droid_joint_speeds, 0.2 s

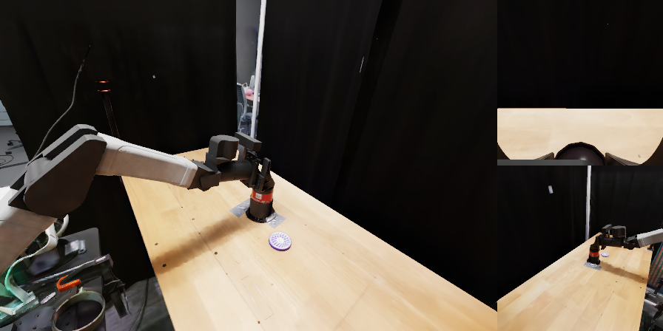R joints 11 140 109 19 8 1, 682 114 130, 98 6 -21, 6 -100 1, 57. Camera 321 -329 480, 49 74 -47, 85 -53 5

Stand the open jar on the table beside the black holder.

[0.00, -0.06, 0.15, -0.35, -0.02, 0.01, 0.78]
